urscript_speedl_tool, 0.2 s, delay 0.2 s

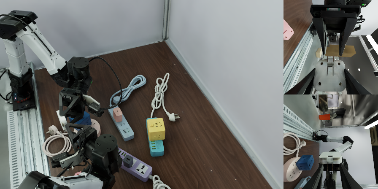R -217 690 494, -77 1 64, 2 -100 3, 39. L -244 693 543, -20 1 -98, 4 -100 -2, 64. Camera 896, 0 73 69, 100 0 0

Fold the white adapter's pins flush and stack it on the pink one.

speedl(in_tool([-0.010, 0.000, -0.014, -0.01, -0.38, 0.00]), a=5) # right
rq_move(147) # right
speedl(in_tool([0.029, -0.002, -0.011, 0.01, 0.21, -0.02]), a=5) # left
rq_move(191) # left
